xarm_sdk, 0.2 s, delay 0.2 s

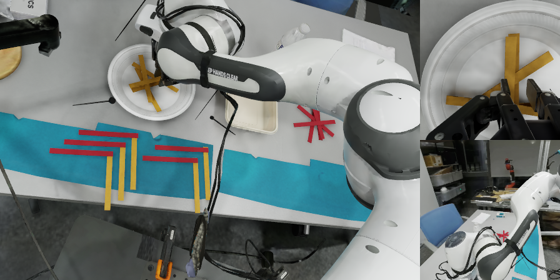R 594 256 33, -2 -2 -100, -74 -68 3, 27. Camera 53 246 865, 45 -17 -88, 27 -91 31
arm.set_servo_cartesian([594.4, 256.2, 32.6, 178.2, 0.0, -47.5])
arm.set_gripper_position(260)

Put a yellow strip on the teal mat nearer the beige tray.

arm.set_servo_cartesian([596.5, 262.2, 21.9, 179.9, -0.1, -47.1])
arm.set_gripper_position(252)
